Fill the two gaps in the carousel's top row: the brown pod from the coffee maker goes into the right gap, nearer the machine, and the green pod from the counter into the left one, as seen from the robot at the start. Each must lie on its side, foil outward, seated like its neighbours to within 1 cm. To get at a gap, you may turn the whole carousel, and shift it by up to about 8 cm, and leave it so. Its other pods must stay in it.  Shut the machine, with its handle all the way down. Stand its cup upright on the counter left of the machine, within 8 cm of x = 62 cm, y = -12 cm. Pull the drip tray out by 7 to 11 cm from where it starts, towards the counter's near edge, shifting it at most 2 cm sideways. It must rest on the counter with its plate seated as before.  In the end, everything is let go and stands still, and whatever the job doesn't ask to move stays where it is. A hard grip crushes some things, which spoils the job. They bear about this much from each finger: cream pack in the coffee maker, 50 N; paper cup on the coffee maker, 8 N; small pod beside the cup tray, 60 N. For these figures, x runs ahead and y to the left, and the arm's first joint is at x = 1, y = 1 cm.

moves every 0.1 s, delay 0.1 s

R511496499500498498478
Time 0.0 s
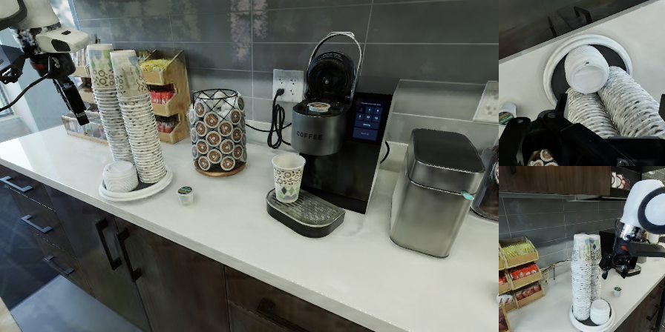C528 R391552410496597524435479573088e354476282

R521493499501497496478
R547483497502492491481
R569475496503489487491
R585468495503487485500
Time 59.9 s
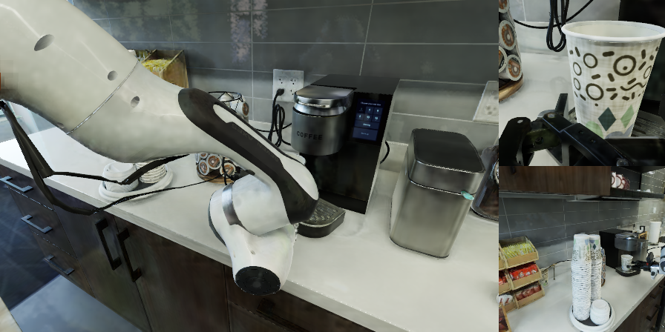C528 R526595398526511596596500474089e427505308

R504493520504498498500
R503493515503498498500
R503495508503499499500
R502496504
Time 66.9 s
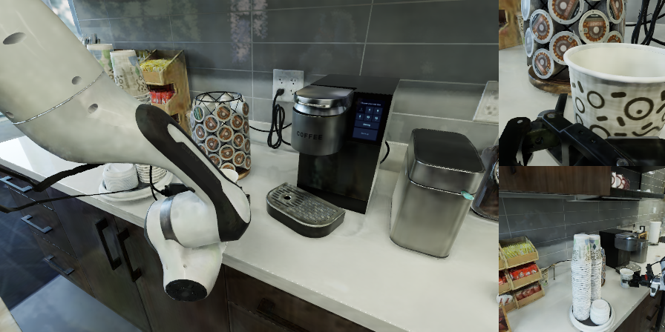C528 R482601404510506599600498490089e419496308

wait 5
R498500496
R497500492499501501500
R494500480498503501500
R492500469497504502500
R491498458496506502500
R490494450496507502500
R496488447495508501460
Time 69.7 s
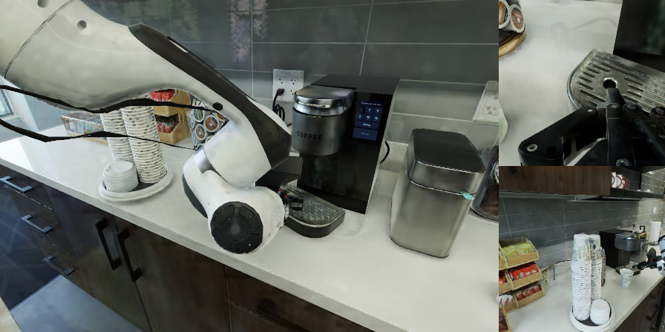C528 R520597385527545585595499470000e415493309

R502504500
R501502500
hold
hold
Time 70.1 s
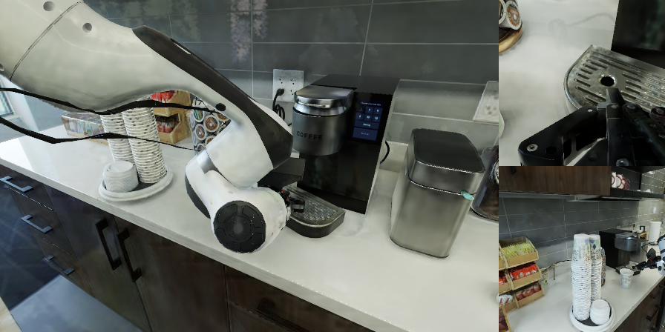C528 R520599385527547584595500470000e415494309

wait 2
R501501504
R503502508
R507504518
R511507527
R515509533
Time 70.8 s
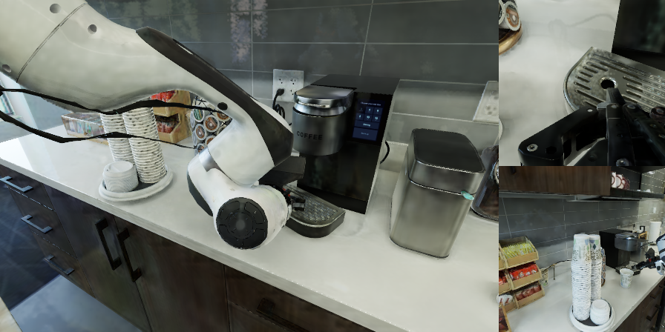C528 R521599388527547584595500470000e416495310

R517511537
R515512529
R512513520
R509514510
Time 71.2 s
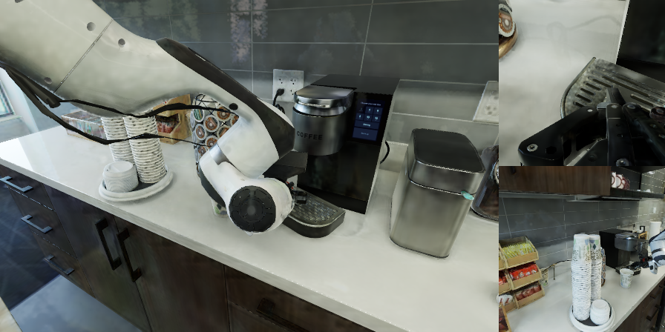C528 R524602397526548584596500471000e420499314

R507513504
R506510502
R504507502
R503506501
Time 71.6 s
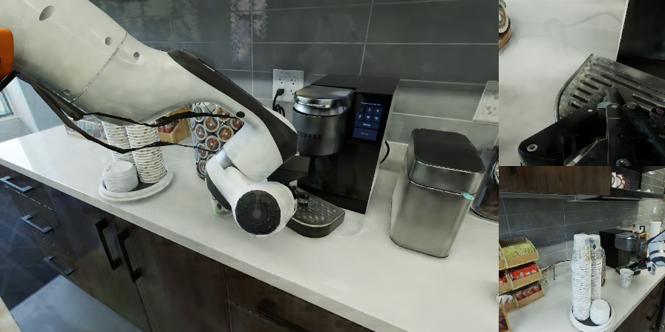C528 R526605399526548584596500471000e422502316

R502506500
R502506499
R501505499
R501505499
R501505499
R501505499
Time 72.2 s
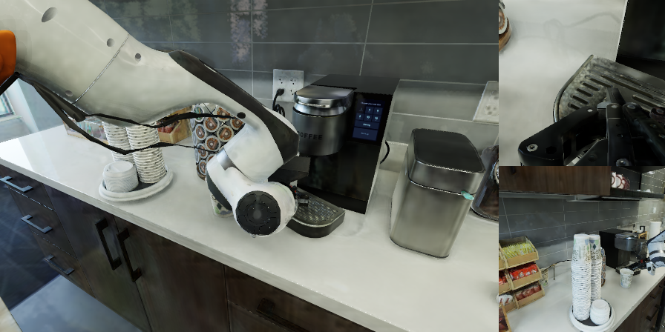C528 R526605399526547584595501470000e422502316

R501506499
R500506499
R500506499
R497506497
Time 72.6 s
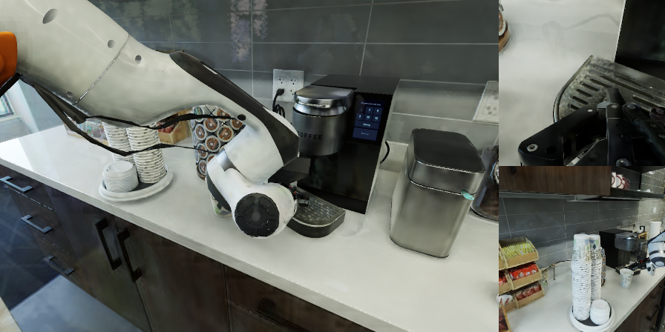C528 R526605399527547584595501469000e423502315

R495506496
R490506491
R484506487
R481506481
R477506475
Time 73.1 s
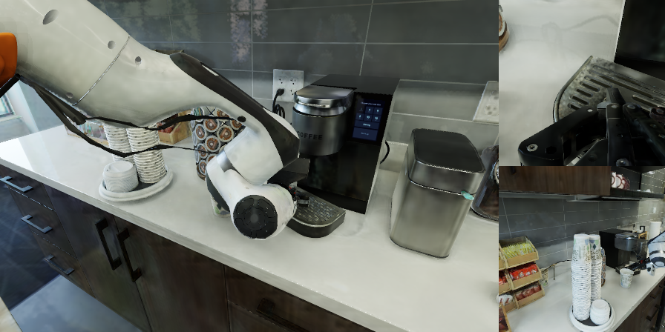C528 R526605399528546585595500469000e423502315

R473506470
R470506467
R468506466498499501500
R467507466497498501500
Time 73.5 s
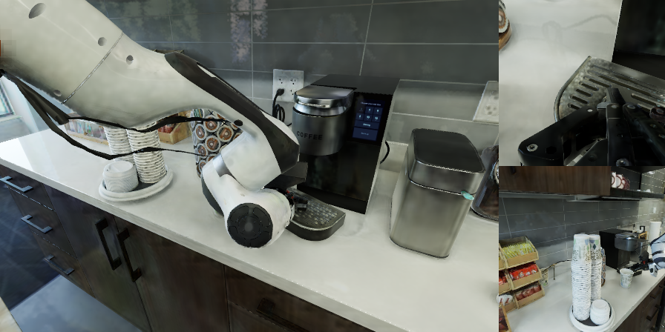C528 R524605395528545585595500468000e421500313

R466507467497498501500
R466507467497498501500
R465507467498498501500
R465507467498498501500
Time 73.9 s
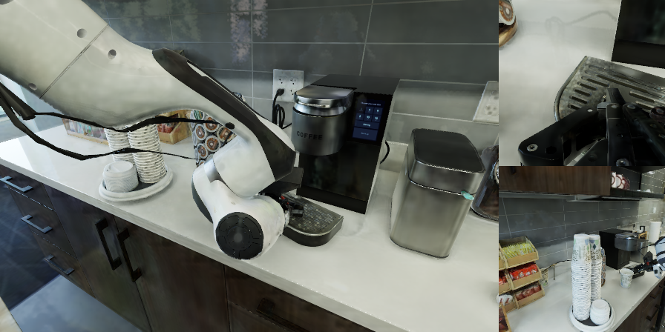C528 R521605389528545585595500468000e419497311

R465508466498498501500
R465508466497498501500
R465508466497498501500
R465508467497498501500
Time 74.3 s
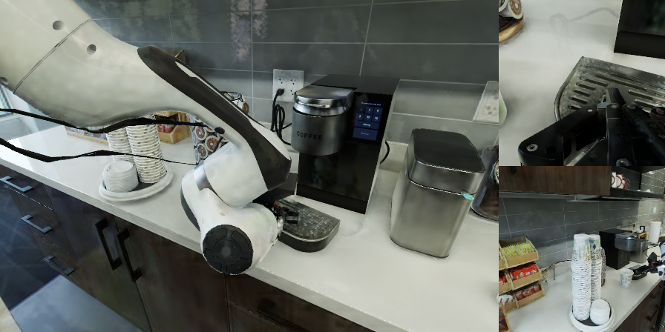C528 R517604383528545585595500468000e417494308

R467508470497498501500
R469509473497498501500
R472509479497498501500
R475509483497498501500
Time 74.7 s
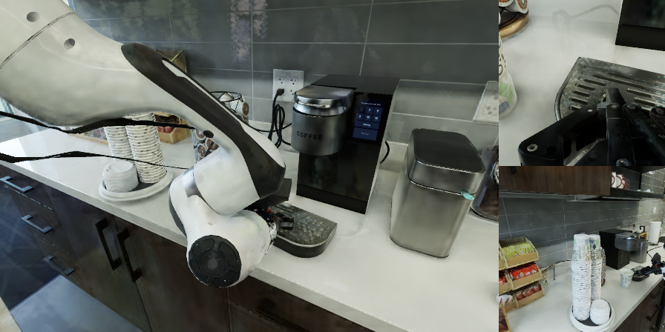C528 R514604378528545585595500468000e414492306

R477509485497498501500
R479509487497498501500
R479509487497498501500
R479509487497498501500
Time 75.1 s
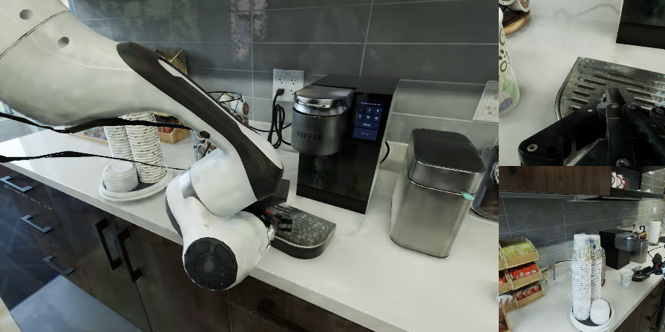C528 R513604377528545585595500468000e414492306

R479509487497498501500
R479509487497498501500
R483508489497498501500
R486506492497498501500
R493503497497498501500
R501499502497498501500
R501490502497498501500
R501481501
R497468493499499502540
R492456483499499502540
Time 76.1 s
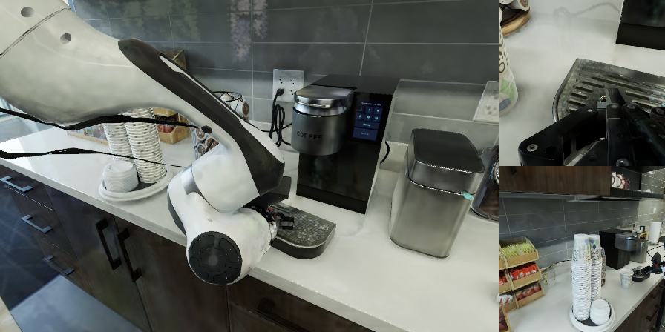C528 R514603378528546584595499469002e413491306

R486446473499500501540
R480440466500500501540
R475447468501499502540
R472455473501498502540
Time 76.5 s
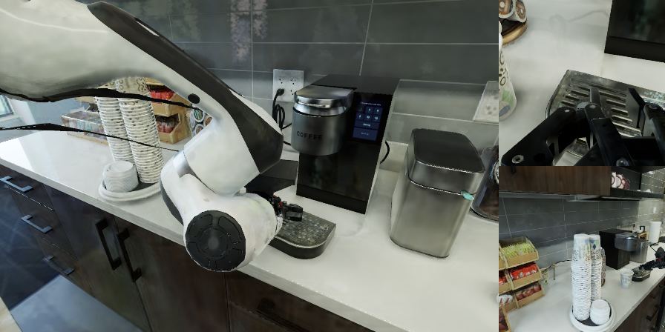C528 R516592372529547583595498468037e408487304

R474470483501498503540
R476481491501498503537
R479488496501498503528
R481491497501498503518
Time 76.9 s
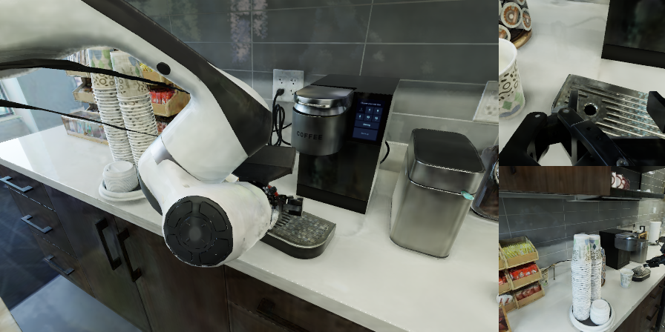C528 R513585367529547583595498468075e401483302

R483491497501498503509
R484489498501498502500
R487489497
R490491497
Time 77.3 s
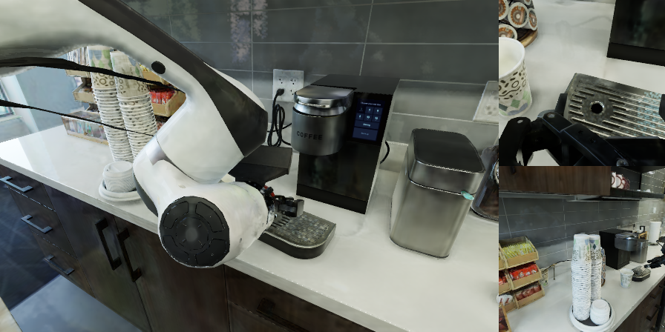C528 R511585367527547584595499469089e400483301

R494495498
R497498499
hold
R502503501
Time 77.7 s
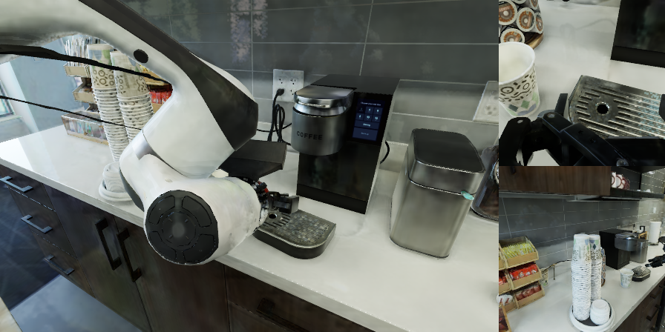C528 R508582366527547584595500470089e397481301

R503503501
R503502501
R503502501
R503502501
R503502502
R503502502
R503502501
R503502501
R504501500
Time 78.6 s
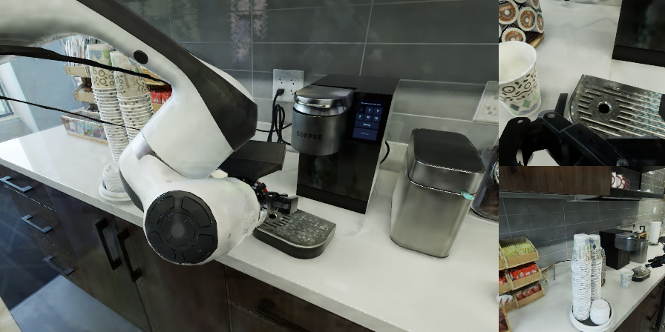C528 R508583366526547584595500470089e397481301

R504500501
R503500501
R502500501
hold
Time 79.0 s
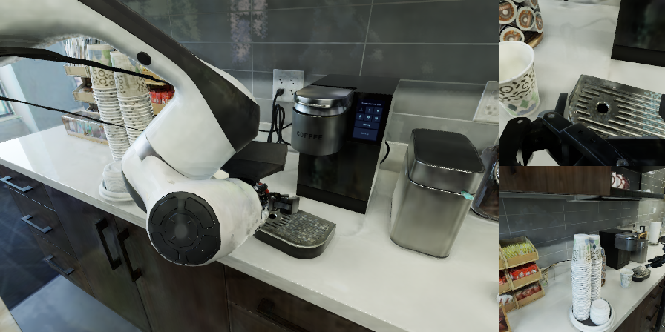C528 R509583366527547584595500470089e397481301

hold
hold
hold
hold
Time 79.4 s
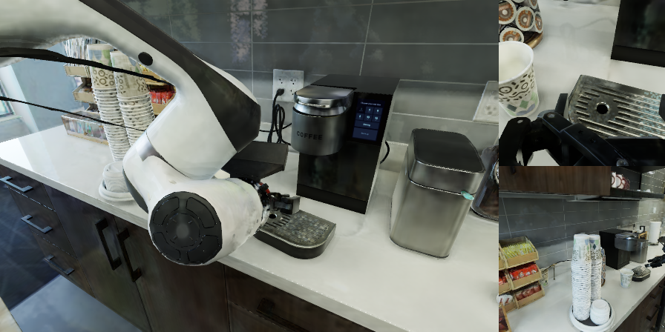C528 R509583367526547584595500470089e398482301

hold
hold
hold
hold
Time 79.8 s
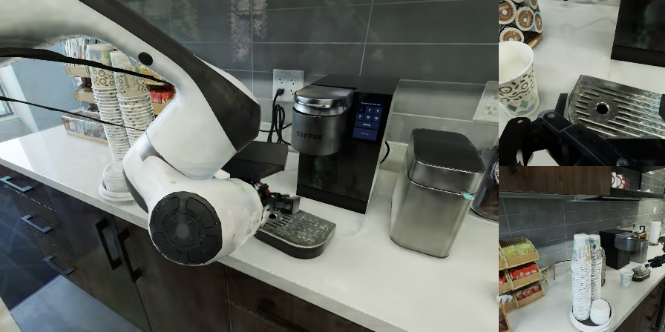C528 R509583367526547584595500470089e398482301

hold
hold
hold
hold
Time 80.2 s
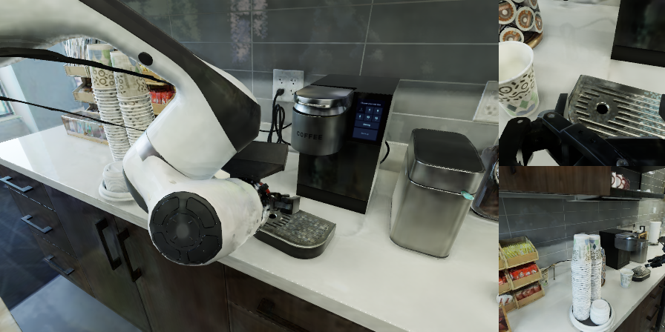C528 R509583367526547584595500470089e398482301

done
